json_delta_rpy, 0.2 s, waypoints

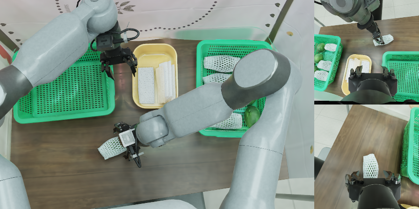R 296 44 66, 1 41 -91, 96 25 12, 87. L 487 -10 224, -34 -12 -93, 0 99 -12, 66. Camera 134 -61 1325, 22 -3 -98, -15 -99 0

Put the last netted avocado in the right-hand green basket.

{"right": {"position": {"x": -0.7, "y": 4.7, "z": -22.3}, "rotation": {"roll": 0.0, "pitch": 0.3, "yaw": 0.0}, "grip": 0.98}, "left": {"position": {"x": 0.0, "y": -0.1, "z": 0.0}, "rotation": {"roll": 0.0, "pitch": 0.1, "yaw": -0.1}, "grip": 0.72}}
